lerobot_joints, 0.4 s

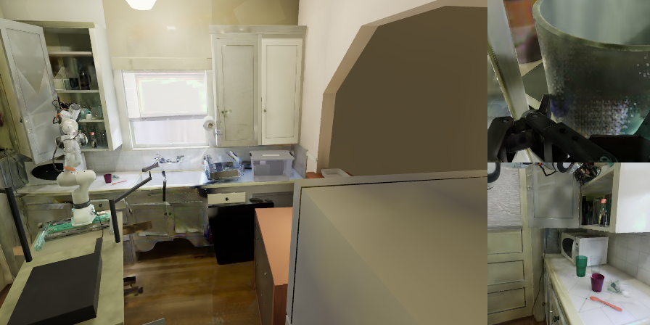R joints 7 24 -2 -57 25 144 153, 847 113 669, 86 31 -41, 34 -94 0, 90. Camera -2258 -447 1061, 88 -37 -31, -39 -92 0
{"j1.pos": 7.0, "j2.pos": 24.2, "j3.pos": -2.4, "j4.pos": -56.9, "j5.pos": 25.0, "j6.pos": 143.6, "j7.pos": 153.3, "grip.pos": 99}

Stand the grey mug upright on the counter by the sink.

{"j1.pos": 6.4, "j2.pos": 14.0, "j3.pos": -2.2, "j4.pos": -68.3, "j5.pos": 26.3, "j6.pos": 144.7, "j7.pos": 151.3, "grip.pos": 54}
